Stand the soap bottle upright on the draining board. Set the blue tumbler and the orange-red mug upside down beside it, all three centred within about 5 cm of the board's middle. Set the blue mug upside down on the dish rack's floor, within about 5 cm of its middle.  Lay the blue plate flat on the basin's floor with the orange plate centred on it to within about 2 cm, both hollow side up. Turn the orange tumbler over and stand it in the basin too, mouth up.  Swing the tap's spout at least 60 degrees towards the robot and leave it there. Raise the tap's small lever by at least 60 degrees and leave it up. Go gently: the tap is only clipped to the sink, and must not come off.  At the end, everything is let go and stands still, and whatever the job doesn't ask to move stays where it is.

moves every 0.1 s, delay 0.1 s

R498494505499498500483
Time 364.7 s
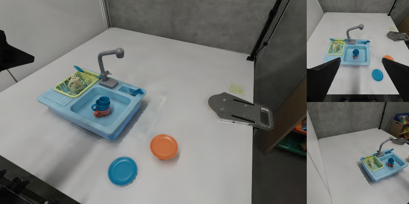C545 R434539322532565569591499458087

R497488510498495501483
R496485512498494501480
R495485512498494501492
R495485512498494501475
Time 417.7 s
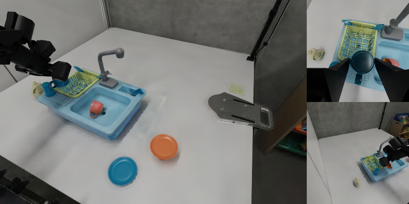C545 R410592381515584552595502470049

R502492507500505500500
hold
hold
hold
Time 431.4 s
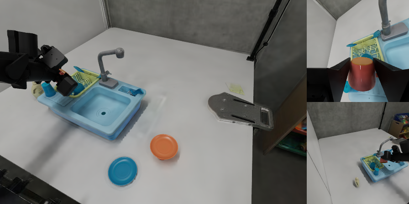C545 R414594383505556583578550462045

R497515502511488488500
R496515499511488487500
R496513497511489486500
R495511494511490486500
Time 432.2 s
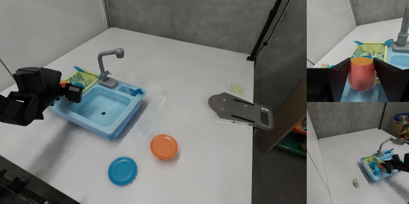C545 R411602380494530595597525498045

R494503487509494488500
R495502488508495489500
R496501489507496491500
R497500491505496493500
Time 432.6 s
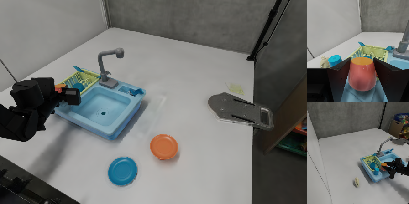C545 R409603375490519598599509509045

R498500493504498495500
R498500496503499497500
hold
hold
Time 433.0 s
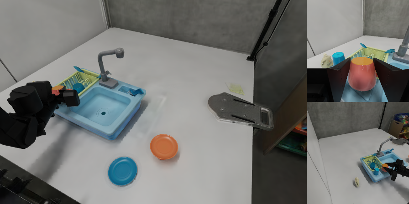C545 R408602373488514598599503512045

hold
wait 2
R500506500500500500508
R500513499
R501510500
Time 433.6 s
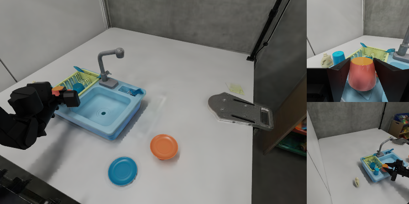C545 R408605372488514598599503512045

R501505500
R501504499
R501505497
R501504496
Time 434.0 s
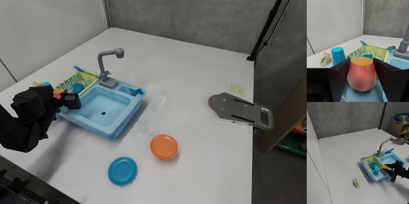C545 R408606372488514598599503512045

R500502497499500500514
R500502498499500500511
R500501500500500500506
R500500500500500500495
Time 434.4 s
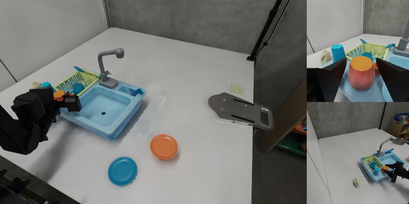C545 R408607371488514598599503512050

R500500500500500500506
hold
hold
hold
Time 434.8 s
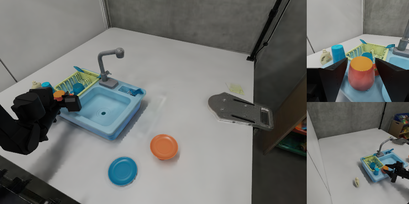C545 R408608371488515598599503512057

R501485497
R501469494
R487460503492500500500
R474458514484500500500
R466456520480500500500
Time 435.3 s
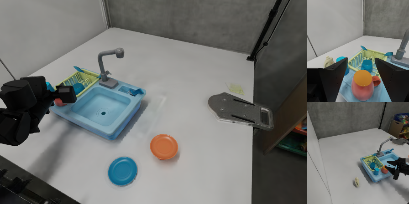C545 R403594373488525596599504512057

R466457519480501500500
R467455519481501500500
R467456518481501500500
R467456518481501500500
